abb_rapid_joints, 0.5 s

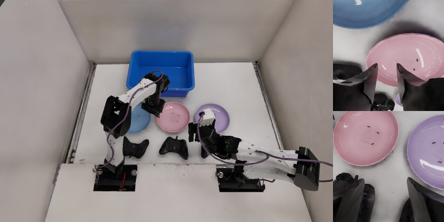R joints 66 57 32 -11 39 33, 196 -89 130, 83 29 -48, 27 -96 -12, 69. L joints -31 113 94 -75 -7 -98, 302 107 85, -2 14 -99, 92 -38 -7, 34. Camera -175 39 967, 49 2 -87, 3 -100 -1
T_ROB_R: MoveAbsJ [65.7,57.4,31.6,-11.1,39.1,33.0], vmax, fine, tool0;
T_ROB_R: g_MoveTo 68.5;
T_ROB_L: MoveAbsJ [-30.9,113.4,93.9,-75.4,-6.6,-98.0], vmax, fine, tool0;
T_ROB_L: g_MoveTo 33.8;

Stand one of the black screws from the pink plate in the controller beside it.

T_ROB_R: MoveAbsJ [96.8,61.1,20.4,10.4,53.3,27.5], vmax, fine, tool0;
T_ROB_R: g_MoveTo 64.8;
T_ROB_L: MoveAbsJ [-34.1,124.9,101.6,-63.1,7.8,-111.7], vmax, fine, tool0;
T_ROB_L: g_MoveTo 23.2;
